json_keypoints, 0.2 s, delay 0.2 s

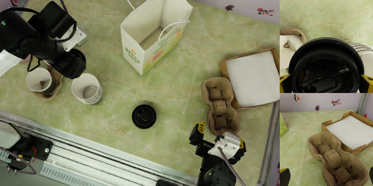R 240 -320 185, 93 -6 -35, -7 -100 0, 92. L 294 173 230, 17 -7 -98, -38 -92 0, 75. Camera 116 -116 888, 22 8 -97, 31 -95 -1
{"right": {"points": [128.0, -313.0, 227.0, 243.8, -264.6, 184.8, 236.4, -376.3, 185.0]}, "left": {"points": [273.7, 181.2, 348.3, 276.1, 129.0, 230.3, 312.6, 216.6, 230.5]}}

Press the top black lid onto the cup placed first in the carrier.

{"right": {"points": [128.0, -313.0, 227.0, 243.8, -263.9, 184.9, 236.5, -376.7, 185.1]}, "left": {"points": [276.5, 232.5, 348.0, 288.0, 181.6, 230.3, 311.3, 272.1, 230.4]}}
